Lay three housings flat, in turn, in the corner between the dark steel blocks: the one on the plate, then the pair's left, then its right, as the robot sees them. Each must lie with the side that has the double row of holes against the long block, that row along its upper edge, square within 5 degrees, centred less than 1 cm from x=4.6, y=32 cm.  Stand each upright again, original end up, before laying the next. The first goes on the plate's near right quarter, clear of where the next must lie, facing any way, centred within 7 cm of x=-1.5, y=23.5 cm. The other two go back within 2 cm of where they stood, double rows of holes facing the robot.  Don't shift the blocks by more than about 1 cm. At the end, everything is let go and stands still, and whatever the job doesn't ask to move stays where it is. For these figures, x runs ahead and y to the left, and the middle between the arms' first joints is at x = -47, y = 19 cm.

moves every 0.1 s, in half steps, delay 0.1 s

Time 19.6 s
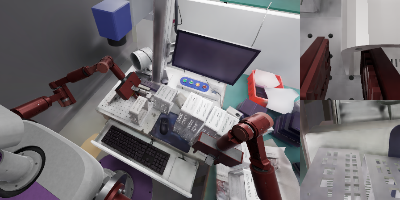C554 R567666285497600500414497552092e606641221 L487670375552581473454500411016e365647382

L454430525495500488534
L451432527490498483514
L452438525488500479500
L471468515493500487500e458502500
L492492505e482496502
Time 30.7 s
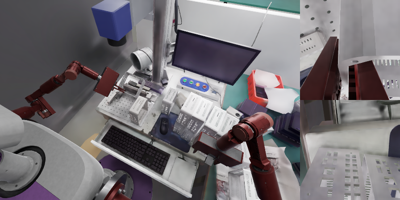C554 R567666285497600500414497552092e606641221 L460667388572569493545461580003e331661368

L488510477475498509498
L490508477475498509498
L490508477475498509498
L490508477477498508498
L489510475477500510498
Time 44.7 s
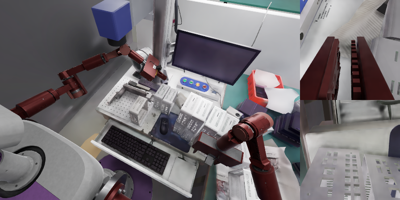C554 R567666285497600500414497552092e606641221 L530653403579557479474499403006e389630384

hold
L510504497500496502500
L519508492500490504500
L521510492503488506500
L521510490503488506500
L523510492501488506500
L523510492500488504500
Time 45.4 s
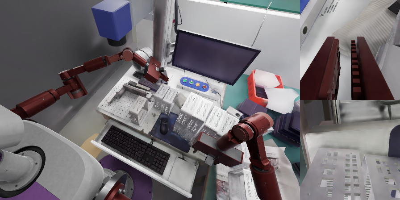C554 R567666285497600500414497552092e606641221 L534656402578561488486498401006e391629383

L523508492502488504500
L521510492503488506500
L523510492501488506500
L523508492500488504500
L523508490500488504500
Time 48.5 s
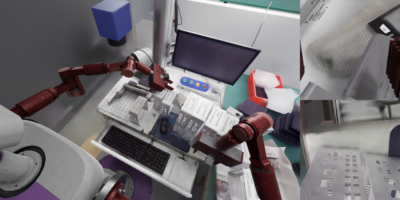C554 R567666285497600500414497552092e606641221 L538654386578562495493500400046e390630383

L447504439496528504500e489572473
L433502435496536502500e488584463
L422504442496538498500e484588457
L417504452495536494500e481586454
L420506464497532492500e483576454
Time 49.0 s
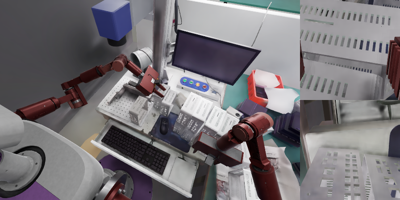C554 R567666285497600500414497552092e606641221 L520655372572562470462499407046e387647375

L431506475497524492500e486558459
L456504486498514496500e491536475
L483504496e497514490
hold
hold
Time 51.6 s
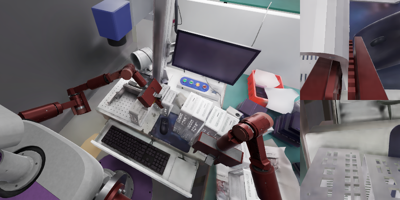C554 R567666285497600500414497552092e606641221 L523671360559573466452497412003e395649370

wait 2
L502486498
L502472498
L502442498
L504410496e515446531
L504440498e508458523
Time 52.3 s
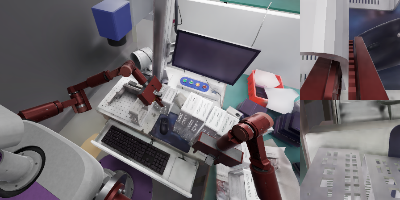C554 R567666285497600500414497552092e606641221 L523661359559573465453496412003e397646371

L502480502
hold
hold
hold
hold
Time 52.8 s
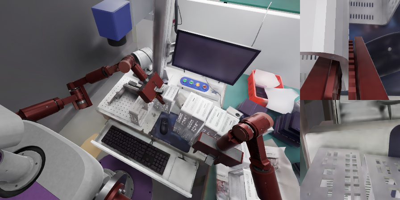C554 R567666285497600500414497552092e606641221 L524658358559573465452497412003e397642373

L494492503491510491498
L486484505482520482498
L483480510478522478498
L483478508476522478498
L481476508474522483498
L481474510474522485498e505488508
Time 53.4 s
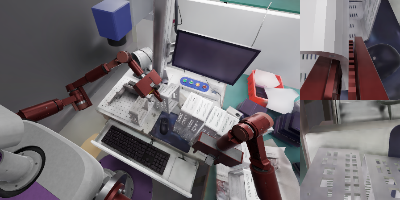C554 R567666285497600500414497552092e606641221 L519653361561553441435492425003e395644373

L479470512472522485498e509480509
L475464515470520485498
L474460517467516489498
L470456519465516492498
L468452521465512496498
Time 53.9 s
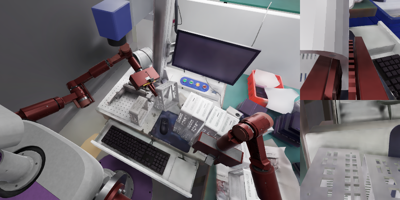C554 R567666285497600500414497552092e606641221 L512644365554526420421481441003e398640374

L466448524464508498498
L464450526462504500498
L465452528460502504498
L465456528463502508498
L467458528463502508498
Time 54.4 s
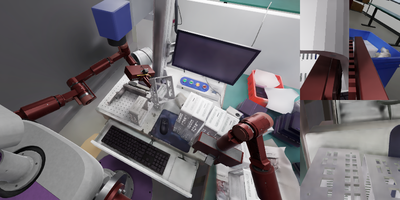C554 R567666285497600500414497552092e606641221 L503632371550498413420460455003e399637376

L467460528463502510498
L467464528465502512498e479506508
L472474523473502511498e479506508
L478484520477502510498
L489492511488502505498
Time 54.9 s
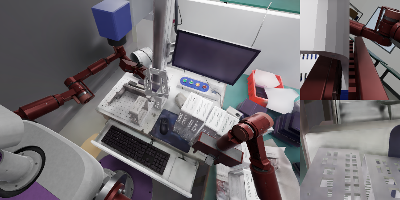C554 R567666285497600500414497552092e606641221 L496623378550479416425441470003e396638377

L498496502
hold
hold
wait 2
L491494507490500505498
L483490514483502510498
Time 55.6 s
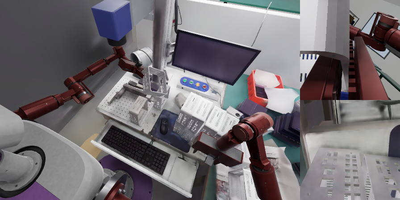C554 R567666285497600500414497552092e606641221 L495622378549476416426439473003e395639377

L483488514481504512498
L484488516481504512498
L482492516480504516498
L480496518478504520498
L480496518478506520498
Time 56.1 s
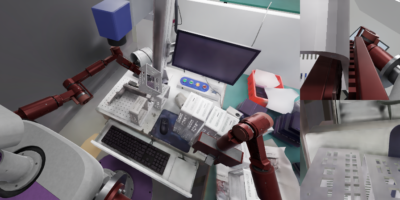C554 R567666285497600500414497552092e606641221 L490620383550468420435425489003e391642377

L480496518478506520498
L480500518478506522498
L480506520478508524498
L482508520481508526498
L482508518481508528498
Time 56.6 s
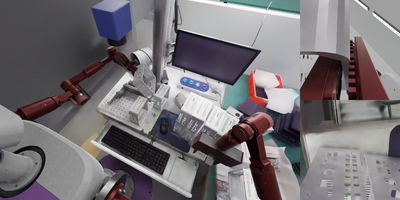C554 R567666285497600500414497552092e606641221 L485620388553464423453412509003e386645378

L482510518481508530498
L484514518481508530498
L486516516481506530498
L486516516483506532498
L486518516485506534498
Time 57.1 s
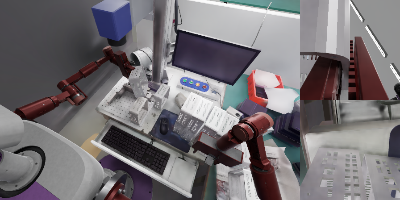C554 R567666285497600500414497552092e606641221 L481623392558466425482406528003e380646380

L485518514485506534498
L485520514485504534498
L487522513485504534498
L487522513487502533498
L487522511487500533498
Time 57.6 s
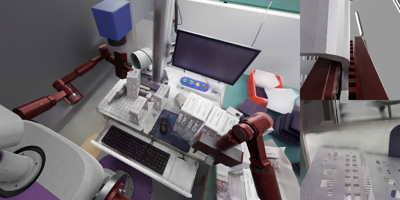C554 R567666285497600500414497552092e606641221 L478628395564476427513410541003e372646381

L487524511488500535498
L489524511490500535498
L489524509492498535498
L489526509492496537498
L489526509492496537498
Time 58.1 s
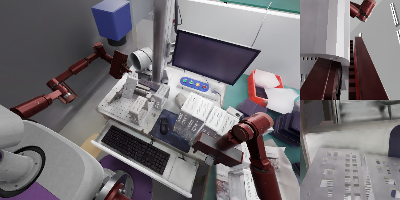C554 R567666285497600500414497552092e606641221 L475634398569489429538421549003e364645383

L489526509492494535498
L491526509494494535498
L491526507494494537498
L491528507494492537498
L491524507496490535498
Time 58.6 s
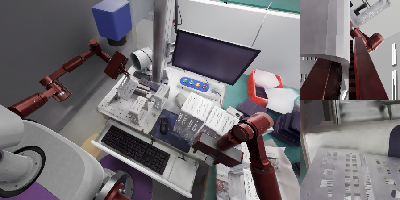C554 R567666285497600500414497552092e606641221 L472642400574511433560445558003e354642386

L491526507495490533498
L491528507495490533498
L493528507497488532498
L492526505497488530498
L492526505497488530498
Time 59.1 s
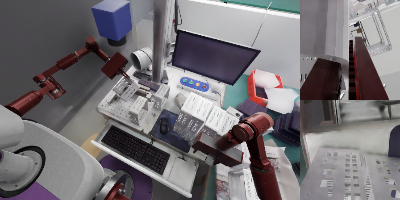C554 R567666285497600500414497552092e606641221 L470649401574531440568467566003e347638388

L494526505499486530498
L494526505499486526498
L494528505499486524498
L496528504499486524498
L496526504500488522498
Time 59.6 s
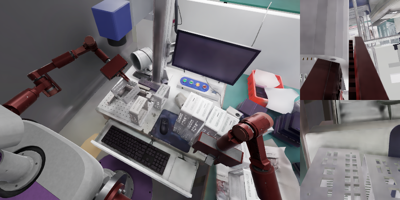C554 R567666285497600500414497552092e606641221 L469657402571548448565485575003e343633389

L496526502500486522498
L498526502500486520498
L498528502502486518498
L498528502502486516498
L498526502501486514498
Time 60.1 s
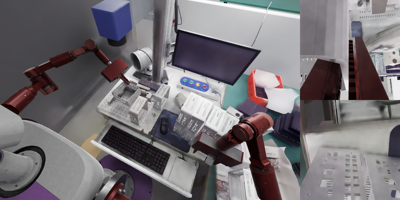C554 R567666285497600500414497552092e606641221 L469664402567561457557496582003e340630390

L498528502501486514498
L500528502501484514498
L500526502501486512498
L500524500501492506498
L500524502
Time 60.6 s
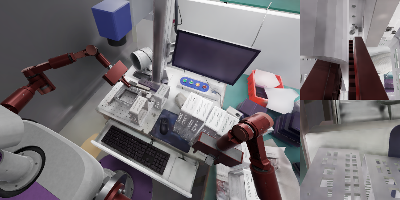C554 R567666285497600500414497552092e606641221 L469671403565568466547500588003e338629390

L500524502
L498516498500498502498
L498514500
L500516502e504514496
L500518502e503516494
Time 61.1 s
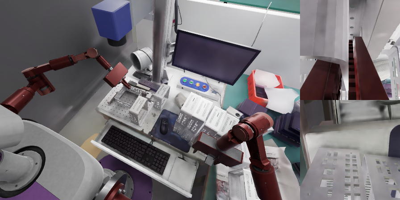C554 R567666285497600500414497552092e606641221 L468675404565569467545500589003e338631389

L498516500
L498514500
L500510502
L498508502
L496508502
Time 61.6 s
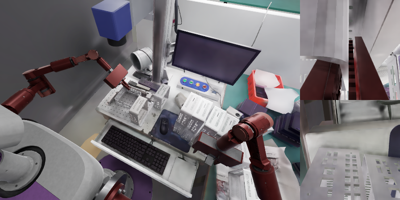C554 R567666285497600500414497552092e606641221 L468678404565569467546500589003e338633388

L496508502
L498508502
L498506502
L498506502
L498506502
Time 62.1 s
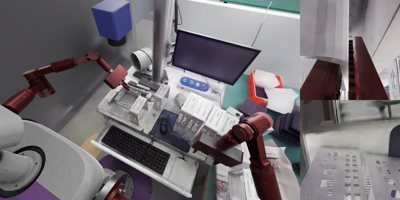C554 R567666285497600500414497552092e606641221 L467680404564569467546500589003e337633388

L498504502
L498504502
L498506502
L498504500
L498504500
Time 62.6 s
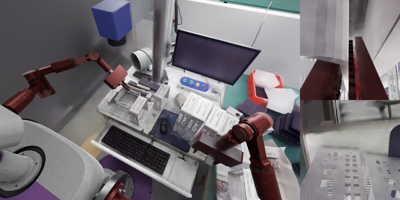C554 R567666285497600500414497552092e606641221 L467681405564569467546500589003e337634388

L498504502
L498504502
L498506502
L498506502
L498504500
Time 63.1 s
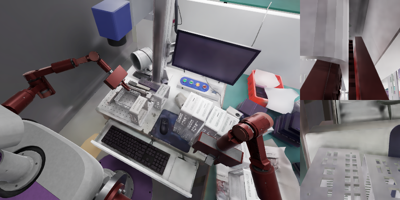C554 R567666285497600500414497552092e606641221 L466683405564569467546500589003e337634388

hold
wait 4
L500502500500500500514
L500502502500500500509
hold
hold
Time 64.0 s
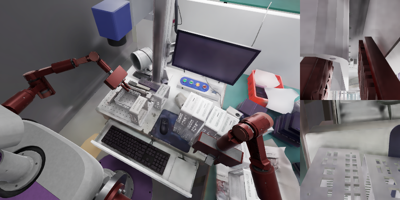C554 R567666285497600500414497552092e606641221 L466683405565569467545500589012e337634388

hold
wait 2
L494486503
L486472505
L485460506
L483454506
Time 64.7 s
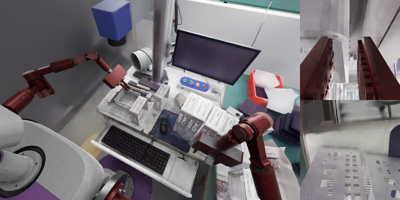C554 R567666285497600500414497552092e606641221 L464678406565569467545501589012e336633388

L495472494502500504508
L508494483503500506508
L514502478505500508540
L514504478505500508540
L514502478505502508540
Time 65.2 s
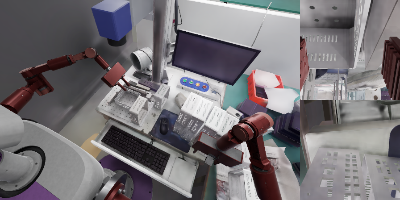C554 R567666285497600500414497552092e606641221 L465675402561573469545501589059e336630389

L514502478503500508524
L514502478503500506508
L512502477505500506500
L507504475505500506500
L501504476
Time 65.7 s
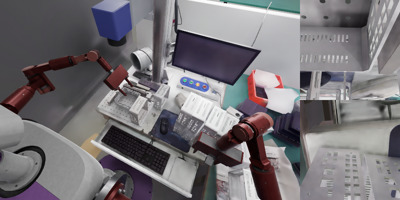C554 R567666285497600500414497552092e606641221 L468676396557577471545501589082e338628390

L496504476
L490504477
L488506477
L488506477
L492514485
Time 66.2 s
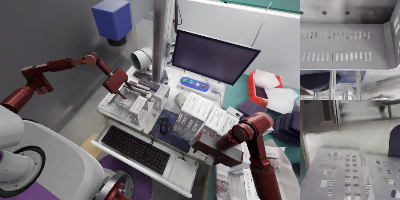C554 R567666285497600500414497552092e606641221 L466676390556577471546500589082e337629390

L495522490
L500524500
L505520510
L508512519
L510504519
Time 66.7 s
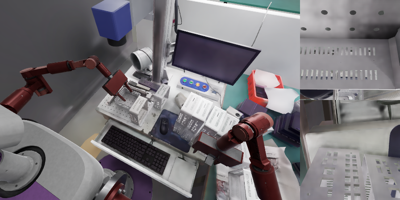C554 R567666285497600500414497552092e606641221 L466681391556577471545500589082e336630389

L507502513
L507502513
L508500515
L507500513
L502494500
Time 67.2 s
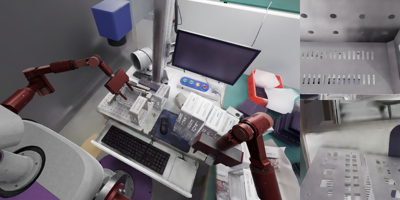C554 R567666285497600500414497552092e606641221 L468682394556577470546501589082e338630390

L495490488
L492472485
L490458483
L495472492
L498492500
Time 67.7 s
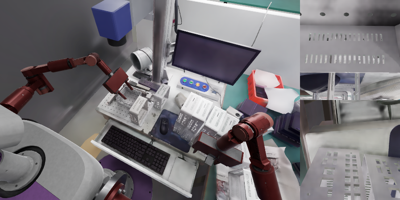C554 R567666285497600500414497552092e606641221 L467675391557577471546500589082e337629390

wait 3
L500510498
L500520498
L500522496500498502500
L497524494
L495520490
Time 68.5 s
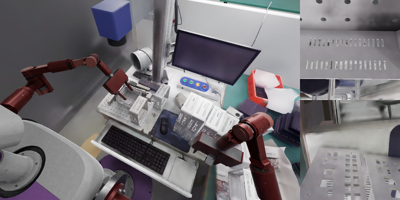C554 R567666285497600500414497552092e606641221 L467679390556578472545500589082e336629389

L493516487
L490510483
L490504481
L490500479
L490500479
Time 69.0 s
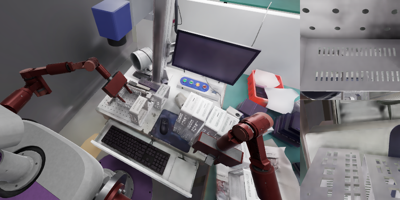C554 R567666285497600500414497552092e606641221 L465681386556578472544500590082e334631389

L495488492
L500474504
L501466528498500496460
L499460550495500490460
L497456567495498488473
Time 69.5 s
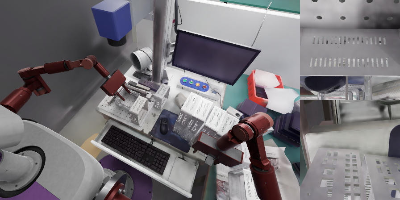C554 R567666285497600500414497552092e606641221 L464675390558575470545501589047e333629389

L496452575493498487488
L497454569493500489494
L498458561495500490500
L499476532497500494500
L501494508
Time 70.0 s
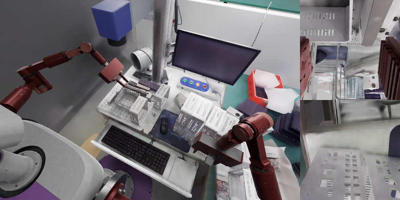C554 R567666285497600500414497552092e606641221 L463665407565568468544500590036e333628390

hold
hold
hold
L502510500500500500477
L502520498500500500477
L504524496500500500490
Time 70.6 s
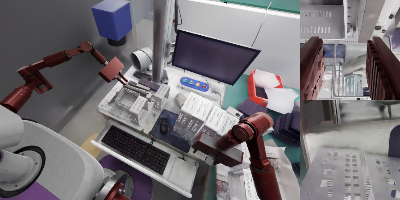C554 R567666285497600500414497552092e606641221 L463667406565568467544501590016e334628389

L504526496
L504526496
L502524498
L504524498
L504526498
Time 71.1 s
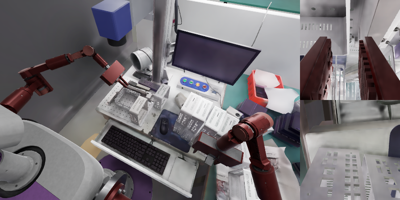C554 R567666285497600500414497552092e606641221 L464673405565568467544500590014e334631389

L504526496
L504524496
L504524498
L504526498
L504524498
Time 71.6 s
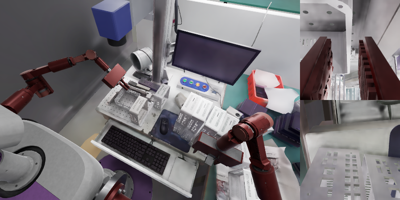C554 R567666285497600500414497552092e606641221 L465679404565568467544500590014e335633388

L504522498
L504514498
L502508498
L500504500500500500487
L500502500500500500487
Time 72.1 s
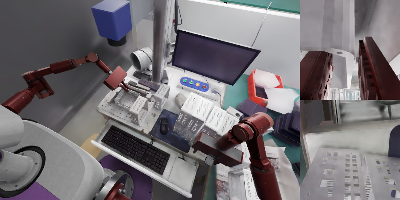C554 R567666285497600500414497552092e606641221 L466682404565568467544500590003e335635387

hold
hold
hold
L502492498
L504484496
L506470495
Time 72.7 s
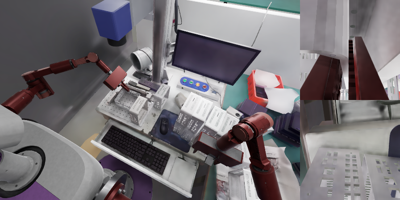C554 R567666285497600500414497552092e606641221 L466682404565569468544501590003e335634388

L505456493
L504440498
L502430500
L502456500
L500486500
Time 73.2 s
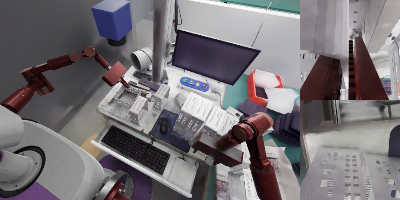C554 R567666285497600500414497552092e606641221 L467669402565569467545500589003e336630389

hold
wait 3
L498476498503510494498
L495454494505520485498
L499438490506524479498
L501428486508526477498
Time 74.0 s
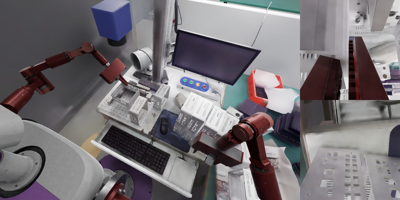C554 R567666285497600500414497552092e606641221 L466661402567564462554493584003e336629390

L506428483509526475498
L512430483509526473498
L518436480509524471498
L522438476511522471498
L527442473511520471498
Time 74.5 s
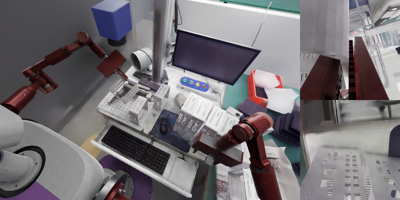C554 R567666285497600500414497552092e606641221 L470643397571550451568469567003e340630390

L531444473511520469498
L533448472513518469498
L535452472513516469498
L535458472513514467498
L535462472511512467498
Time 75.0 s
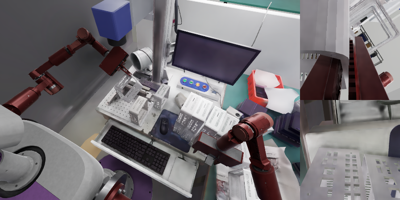C554 R567666285497600500414497552092e606641221 L478630389575535444564441550003e347634389

L530470477509510471498
L526478481507508475498
L522484484508506477498
L521486486508504477498
L519486486506504477498
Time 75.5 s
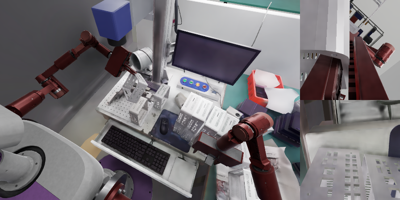C554 R567666285497600500414497552092e606641221 L485624385578521441551423540003e352640387

L519486486506504477498
L520490484507504475498
L522492484507502471498
L522494484507502469498
L520494484509502469498
